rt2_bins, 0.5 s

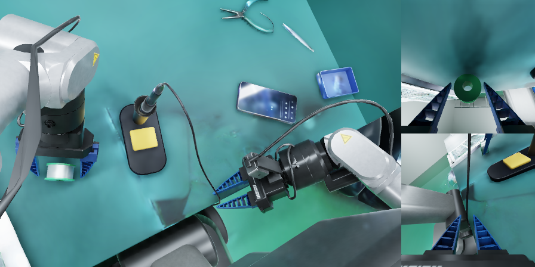R 100 -127 30, 0 82 -57, 87 -28 -41, 28. L 289 151 28, -44 23 -87, -46 -89 0, 75. Camera 208 110 726, 6 -35 -94, -41 -86 29

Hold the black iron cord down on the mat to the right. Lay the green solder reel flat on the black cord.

0 128 128 127 128 129 128 255 128 128 128 128 129 128 241
